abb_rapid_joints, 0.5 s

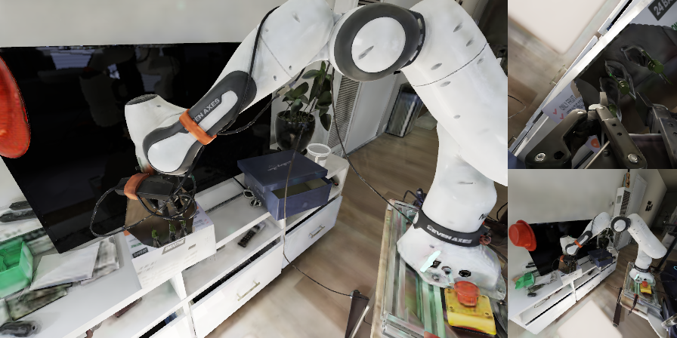R joints 21 45 1 -85 -4 130 94, 654 264 182, 0 -1 -100, 93 36 -1, 37. Camera 198 597 682, 41 -74 -53, -86 -50 3
MoveAbsJ [21.1,45.5,1.1,-84.9,-4.1,129.8,94.2], vmax, fine, tool0;
g_MoveTo 36.7;

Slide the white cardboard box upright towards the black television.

MoveAbsJ [26.8,46.3,-2.8,-84.0,1.4,130.0,119.8], vmax, fine, tool0;
g_MoveTo 36.0;
